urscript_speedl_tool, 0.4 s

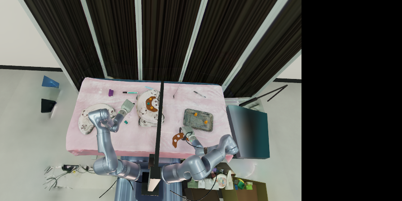R 286 1349 467, -51 85 -11, -19 1 98, 47, tips -23 88 126, -37 130 140, -40 79 98, -50 82 79, -68 78 74. L -155 1243 644, -14 98 15, 54 -5 84, 97, tips -8 65 137, 4 153 140, 15 78 86, 28 81 72, 46 79 68. Camera 1382, 2 86 51, 100 -3 0

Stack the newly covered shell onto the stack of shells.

speedl(in_tool([-0.036, -0.012, -0.023, -0.37, 0.02, 0.57]), a=5) # right
rq_move(177) # right
set_thumb([0.000, 0.000, 0.000]) # right
set_index([0.000, 0.000, 0.000]) # right
set_middle([0.000, 0.000, 0.000]) # right
set_ring([0.000, 0.000, 0.000]) # right
set_little([0.000, 0.000, 0.000]) # right
speedl(in_tool([0.103, -0.093, 0.039, -0.04, -0.17, -0.44]), a=5) # left
rq_move(22) # left
set_thumb([0.000, 0.000, 0.000]) # left
set_index([0.000, 0.000, 0.000]) # left
set_middle([0.000, 0.000, 0.000]) # left
set_ring([0.000, 0.000, 0.000]) # left
set_little([0.000, 0.000, 0.000]) # left
